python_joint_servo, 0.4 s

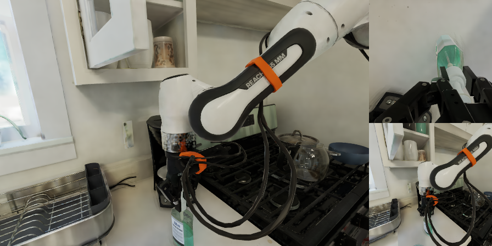R joints 34 26 14 -103 -9 129 45, 446 474 132, 0 0 -100, -14 99 0, 26. Camera 60 682 465, 84 -49 -23, -51 -86 -4
arm.servo_j([0.596, 0.452, 0.245, -1.797, -0.161, 2.243, 0.782])
arm.gripper.move(0.026)

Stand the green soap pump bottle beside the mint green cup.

arm.servo_j([0.588, 0.427, 0.254, -1.774, -0.144, 2.192, 0.767])
arm.gripper.move(0.000)
